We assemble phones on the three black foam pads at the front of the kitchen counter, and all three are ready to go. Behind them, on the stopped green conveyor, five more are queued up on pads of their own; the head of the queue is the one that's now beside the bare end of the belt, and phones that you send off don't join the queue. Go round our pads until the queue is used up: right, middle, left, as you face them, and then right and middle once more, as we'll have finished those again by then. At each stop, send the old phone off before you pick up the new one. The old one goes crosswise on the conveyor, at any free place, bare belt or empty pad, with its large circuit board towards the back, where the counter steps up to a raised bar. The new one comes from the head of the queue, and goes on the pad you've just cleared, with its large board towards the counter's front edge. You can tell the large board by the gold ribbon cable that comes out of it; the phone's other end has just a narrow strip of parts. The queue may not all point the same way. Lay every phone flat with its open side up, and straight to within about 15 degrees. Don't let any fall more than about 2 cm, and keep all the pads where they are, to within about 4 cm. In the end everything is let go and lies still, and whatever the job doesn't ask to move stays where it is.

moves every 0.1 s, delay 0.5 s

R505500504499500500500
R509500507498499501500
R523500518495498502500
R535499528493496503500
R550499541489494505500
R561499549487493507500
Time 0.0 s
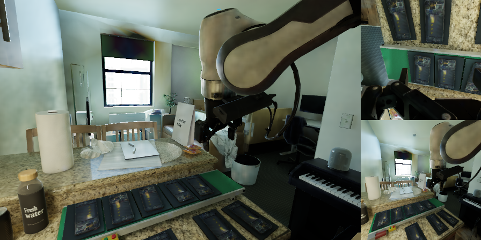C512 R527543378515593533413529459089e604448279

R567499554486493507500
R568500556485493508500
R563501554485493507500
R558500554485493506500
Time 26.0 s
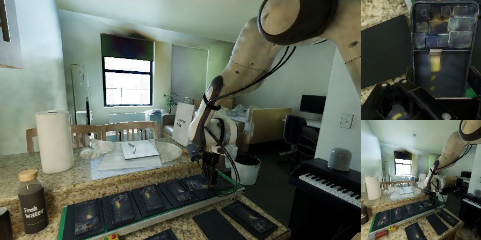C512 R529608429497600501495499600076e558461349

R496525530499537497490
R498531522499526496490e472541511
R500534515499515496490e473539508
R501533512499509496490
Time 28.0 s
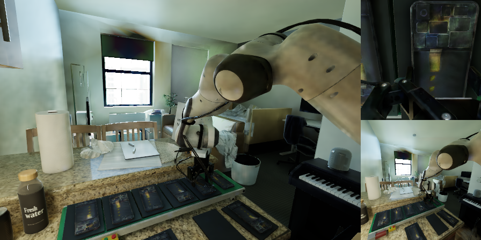C512 R524620449500600500588500548076e538485355

R500499498
R499499497
R499499497
R499499497
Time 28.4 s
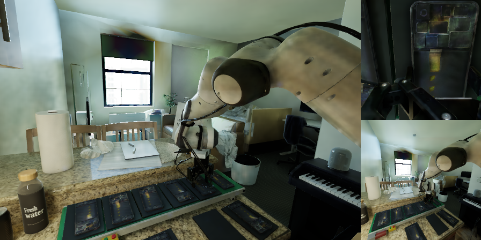C512 R524621450501600500587499549076e538486356

R499499497
R499499497
R499499498
R500499498
R500498498
R500498499
R500498499500500500514
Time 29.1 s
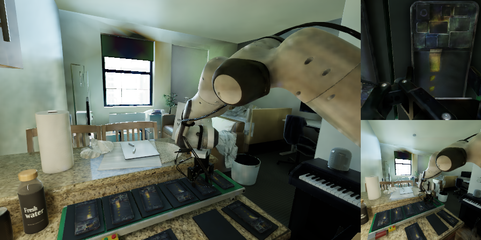C512 R524621450501600500587500548076e538486356

R501498499500500500513
R501491498500500500513
R502483498500500500506
R501473498500497500500e499487486
R502465497500493499500e499483482
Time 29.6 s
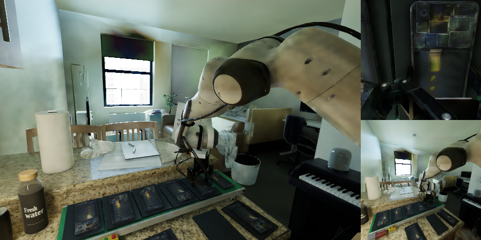C512 R524621450500600499587500549076e538486356

R499472495500481498500
R495483492501471498500
R491494489501456497500
R490500489501445497500
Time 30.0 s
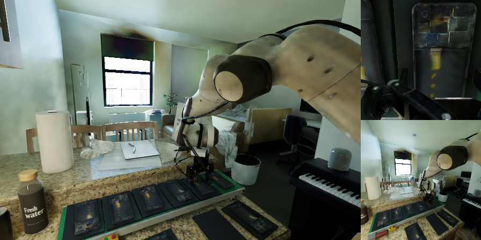C512 R523618450499600500588501548089e539484355

R486502489501438497500
R485502492502434498500
R485501494503432499500e512490506
R485501495503431499500e514490508
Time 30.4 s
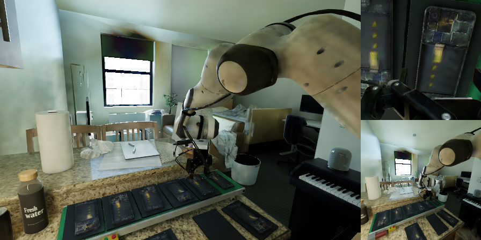C512 R521610450497600500578502563089e540480352

R486500494502431499500
R485500494502431500500
R485501493502431500500
R486503493502431499500
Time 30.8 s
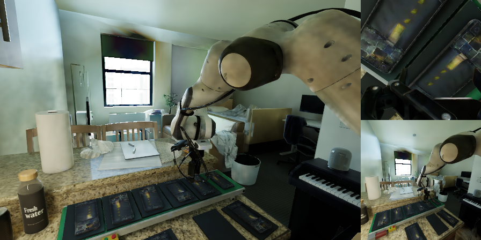C512 R516610446499600498527502596089e541478352

R486505492502431499500
R486506492502431499500
R487506492502431499500
R487507493502431498500
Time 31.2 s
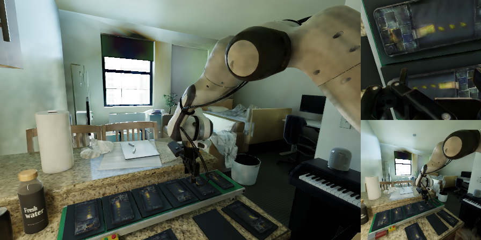C512 R509609443499600499459501591089e545475354

R488507494502433498500
R488508494502436499500e511502513
R490511496502447499500e508505514
R493515499502457499500
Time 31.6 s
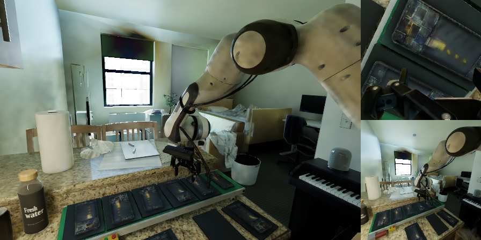C512 R503609440498600499410499543089e548473356

R498524501501471499500
R500533502501482498500
R501539503501490498500
R502543505502494498500
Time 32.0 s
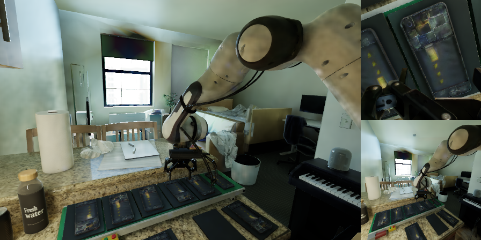C512 R498608437499600499402499479089e551472358

R501539506502496498500
R501533507502497498500
R500526508502497498500
R500521508501498499500
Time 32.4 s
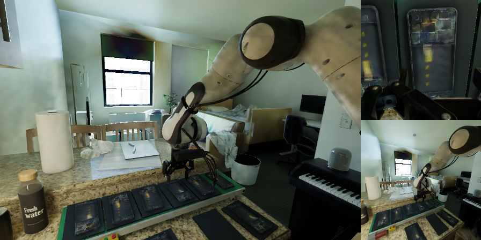C512 R496610436498600498412498452089e553473360

R500518508501498499500
R500518508
R501518507501498498500
R501518506501498498500
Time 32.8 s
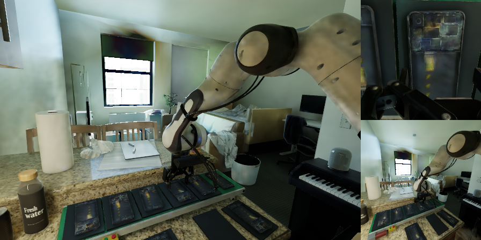C512 R497616435499600499413498450089e551476362

R501517505501498498500
R500513505
R500507504
R500501503
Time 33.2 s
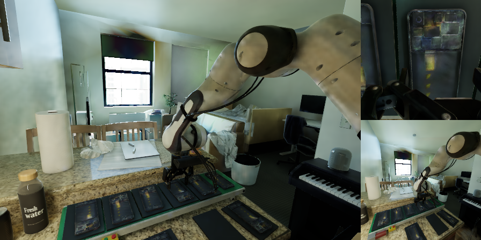C512 R496617436498600499413498450089e551477362

R501497502
R502496500
R502497499
R502497497
